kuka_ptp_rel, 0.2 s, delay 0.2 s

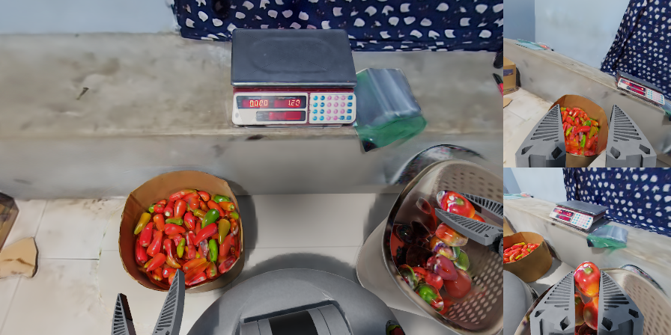R joints -102 -32 58 -143 35 -51 38, 380 -402 532, 74 24 -63, 37 -93 8, 58. L joints 125 -18 -9 -163 -17 24 -13, 336 261 542, 93 0 -36, 12 -94 31, 119. Base. Camera 265 78 1117, 45 -9 -89, -19 -98 0

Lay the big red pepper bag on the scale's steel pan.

R: PTP_REL {A1 5.16, A2 -1.38, A3 -2.43, A4 0.00, A5 2.85, A6 -3.90, A7 -3.23}
R: GRIP(51.8)
L: GRIP(119.0)
